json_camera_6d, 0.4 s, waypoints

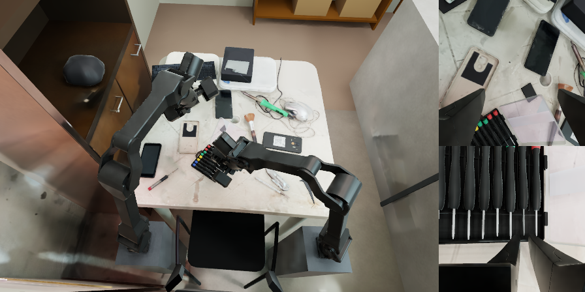R 36 63 924, -19 11 98, 56 -80 20, 9. L -84 -145 841, 12 2 99, 86 -49 -10, 70. Camera 866, 0 -50 -87
{"right": {"position": [0.036, 0.063, 0.924], "rotation": [-0.805, -0.585, -0.095, 0.560, -0.804, 0.200], "gripper": 0.009}, "left": {"position": [-0.084, -0.145, 0.841], "rotation": [-0.487, -0.870, 0.076, 0.865, -0.493, -0.099], "gripper": 0.070}}

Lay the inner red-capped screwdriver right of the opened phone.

{"right": {"position": [0.032, 0.058, 0.926], "rotation": [-0.802, -0.590, -0.092, 0.565, -0.801, 0.199], "gripper": 0.010}, "left": {"position": [-0.084, -0.145, 0.840], "rotation": [-0.486, -0.871, 0.075, 0.865, -0.491, -0.098], "gripper": 0.086}}
